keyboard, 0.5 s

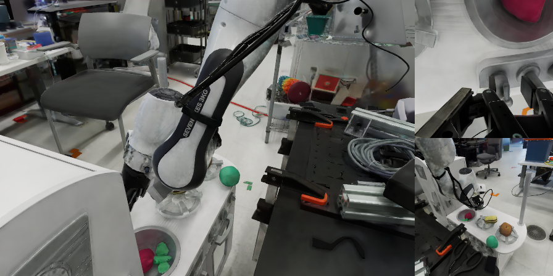R -213 535 494, -39 92 -5, -39 -21 -89, 35. Camera 598, 0 54 84, 100 0 0

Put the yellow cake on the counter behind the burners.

> d60 r26 w55 k1 e21 l6 z52
